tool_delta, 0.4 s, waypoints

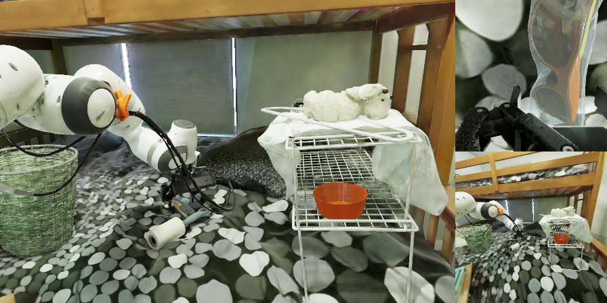R -197 522 1048, -16 94 30, -89 0 -45, 81. Camera 541, -1 30 95, 100 5 0

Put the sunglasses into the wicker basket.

R497498506500500500499
